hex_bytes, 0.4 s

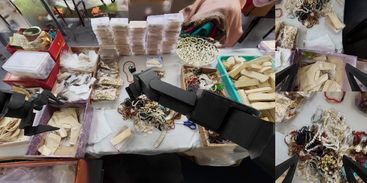R 2 529 302, -13 97 22, 86 1 51, 84. L -296 426 148, 56 82 9, 14 0 -99, 93. Base. Camera 648, -1 87 50, 100 1 0

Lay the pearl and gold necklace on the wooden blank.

91F9A89947B08048E62668008008008008008000F0800800800
